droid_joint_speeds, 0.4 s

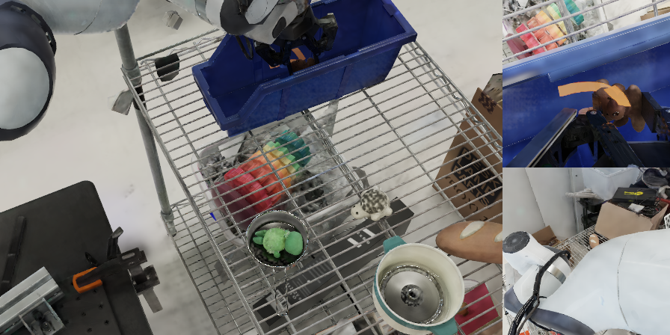R joints 42 66 -20 -63 14 138 129, 730 378 73, 25 -2 -97, 94 -22 25, 43. Camera 365 -259 904, 20 49 -85, 92 -39 0

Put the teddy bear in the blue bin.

[-0.02, 0.11, 0.01, 0.08, 0.00, 0.03, 0.02, 0.95]
